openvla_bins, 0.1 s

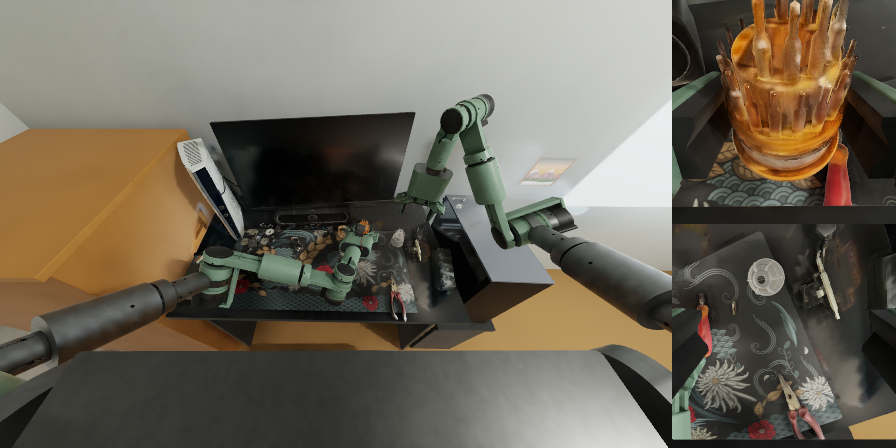R 269 -31 727, 5 58 81, 91 31 -28, 75. L 110 22 848, 26 -31 91, 96 21 -21, 50. Base. Head 0 49. Camera 740, -1 -65 -76

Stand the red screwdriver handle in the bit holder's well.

125 129 131 125 128 129 255 114 139 119 128 131 130 134 128 128 128 128 128
